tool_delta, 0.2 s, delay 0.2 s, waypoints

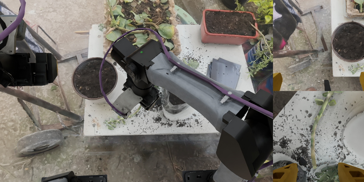R 22 616 205, -5 100 -7, -76 1 65, 46. L -238 403 208, -3 88 48, 100 2 2, 93. Camera 719, 2 94 35, 100 -2 0

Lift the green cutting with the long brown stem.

R501496500502500500499
